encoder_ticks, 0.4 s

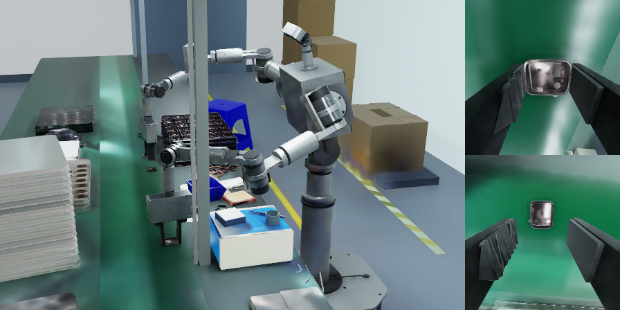R joints 3 57 12 -55 -91 -83 35, 703 -296 74, 0 -1 -100, -13 99 -1, 52. L joints 14 56 -33 -56 -72 84 44, 683 388 14, 0 0 -100, -99 -14 0, 45. Base. Head 0 55. Camera 828 2115 931, -19 -92 -34, -98 20 0
2078,2695,2183,1421,1007,1106,2451,52,2207,2683,1676,1406,1223,3007,2551,45,0,0,2048,2048,2674

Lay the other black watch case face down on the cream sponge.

2088,2695,2187,1415,1017,1095,2460,53,2199,2678,1675,1398,1223,3023,2551,34,0,0,2048,2048,2674
